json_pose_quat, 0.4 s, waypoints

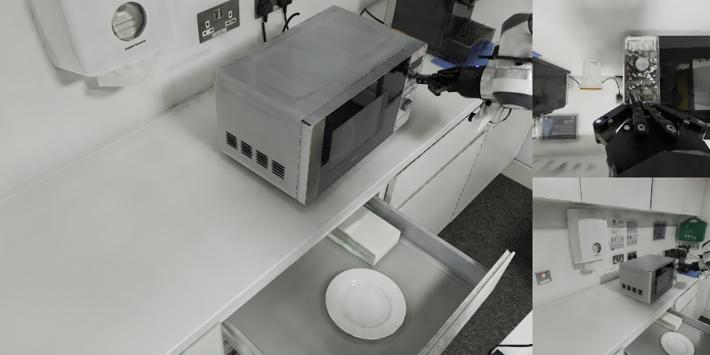R 658 -359 163, 92 13 -37, -13 99 0, 0. Camera 93 579 848, 55 -44 -71, -62 -78 0
{"arm": {"position": [0.658, -0.359, 0.163], "rotation": [0.560, -0.056, 0.826, 0.038], "gripper": 0.000}}

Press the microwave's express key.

{"arm": {"position": [0.635, -0.363, 0.163], "rotation": [0.560, -0.052, 0.826, 0.038]}}
